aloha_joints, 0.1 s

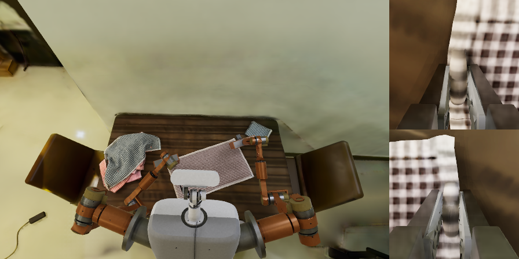R joints 151 -85 -80 -82 10 89 -14, 585 -265 21, 40 15 -90, 37 -93 1, 8. L joints 35 102 -64 -95 3 116 -66, 394 201 17, 13 5 -99, 37 -93 0, 8. Camera -133 -17 1427, 50 3 -86, 5 -100 -1
[0.619, 1.777, -1.118, -1.661, 0.054, 2.032, -1.155, 0.10, 2.644, -1.480, -1.393, -1.424, 0.177, 1.553, -0.236, 0.10]

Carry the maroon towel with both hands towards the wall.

[0.568, 1.761, -1.136, -1.656, 0.028, 2.053, -1.125, 0.00, 2.669, -1.484, -1.391, -1.435, 0.153, 1.568, -0.210, 0.00]
